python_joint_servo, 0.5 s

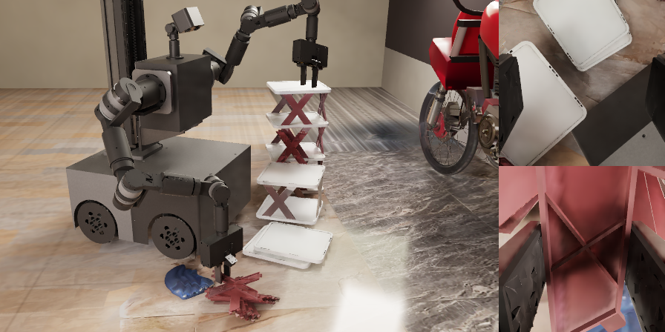R joints 133 -58 18 78 54 -73 -115, 366 -396 73, 0 1 -100, -34 -94 -1, 32. L joints -61 103 112 -48 135 105 34, 475 230 617, 8 -37 -93, -53 -80 27, 52. Camera 946 -1667 973, -34 88 -34, 93 36 0
right.servo_j([2.317, -1.006, 0.317, 1.363, 0.937, -1.277, -2.012])
right.gripper.move(0.032)
left.servo_j([-1.072, 1.791, 1.962, -0.840, 2.358, 1.824, 0.589])
left.gripper.move(0.052)

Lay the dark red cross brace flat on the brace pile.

right.servo_j([2.316, -1.044, 0.290, 1.259, 0.944, -1.215, -2.058])
right.gripper.move(0.000)
left.gripper.move(0.051)
